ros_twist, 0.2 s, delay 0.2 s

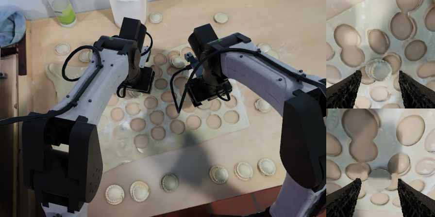R 370 -159 36, 6 1 -100, 19 -98 1, 63. L 451 27 38, 20 -9 -98, -41 -91 0, 63. Camera 94 23 696, 37 -8 -92, -21 -98 0

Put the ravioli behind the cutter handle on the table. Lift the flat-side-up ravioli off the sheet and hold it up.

right_twist: {linear: {x: -0.004, y: 0.002, z: -0.013}, angular: {x: -0.01, y: 0.02, z: 0.00}}
right_gripper: {position: 0.063}
left_twist: {linear: {x: -0.003, y: 0.001, z: -0.008}, angular: {x: -0.02, y: 0.03, z: 0.00}}
left_gripper: {position: 0.063}
